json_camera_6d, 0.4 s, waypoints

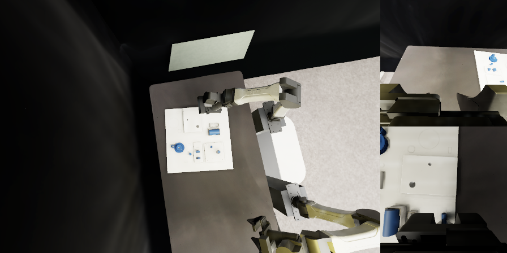R 139 -97 1058, -36 19 91, -11 -98 16, 11. L 270 450 769, -72 23 65, -19 -97 14, 73. Camera 1058, -1 -16 -99
{"right": {"position": [0.139, -0.097, 1.058], "rotation": [-0.927, 0.045, -0.372, -0.113, -0.980, 0.161], "gripper": 0.011}, "left": {"position": [0.270, 0.450, 0.769], "rotation": [-0.666, 0.026, -0.745, -0.192, -0.972, 0.138], "gripper": 0.073}}

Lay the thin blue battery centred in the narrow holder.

{"right": {"position": [0.130, -0.089, 1.010], "rotation": [-0.926, 0.036, -0.376, -0.101, -0.983, 0.155], "gripper": 0.000}, "left": {"position": [0.270, 0.450, 0.770], "rotation": [-0.668, 0.027, -0.744, -0.192, -0.972, 0.137], "gripper": 0.073}}
